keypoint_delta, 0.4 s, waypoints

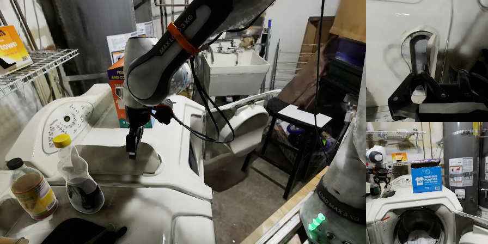R -165 409 470, -19 98 -11, -2 -12 -99, 51. Camera 505, -1 54 84, 100 2 0

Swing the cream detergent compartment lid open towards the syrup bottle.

R519504416501482558493517568
